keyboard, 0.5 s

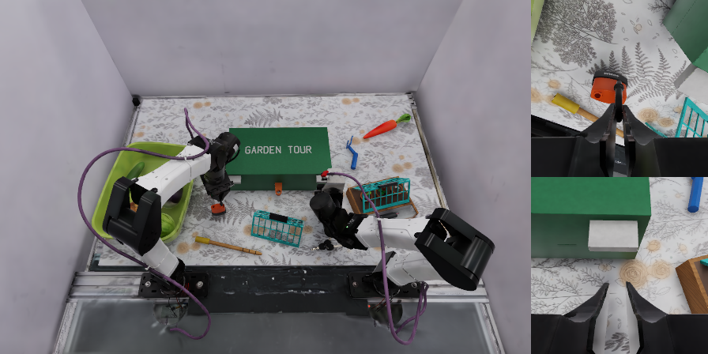R 162 901 472, 1 41 91, 100 -2 0, 15. L -167 875 459, -16 97 18, 89 7 44, 7. Camera 972, -2 86 52, 100 3 0

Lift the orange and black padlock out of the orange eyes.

R> x1 L> d1 f5 x7
